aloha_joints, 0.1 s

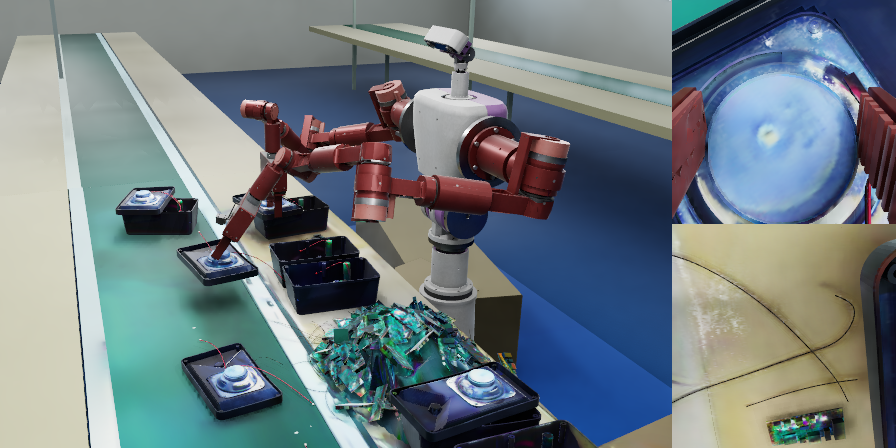R joints 157 -38 -126 -106 84 127 47, 386 -411 140, 1 0 -100, -3 -100 0, 92. L joints -11 95 19 -77 -73 57 -70, 622 -79 161, 52 -21 -82, -38 -93 0, 48. Camera 945 1677 874, -32 -88 -34, -94 34 0
[-0.200, 1.658, 0.332, -1.343, -1.268, 1.001, -1.220, 0.53, 2.734, -0.660, -2.196, -1.851, 1.463, 2.218, 0.815, 1.00]

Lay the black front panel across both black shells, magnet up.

[-0.235, 1.603, 0.288, -1.416, -1.296, 0.995, -1.145, 0.07, 2.734, -0.660, -2.196, -1.851, 1.463, 2.218, 0.815, 1.00]
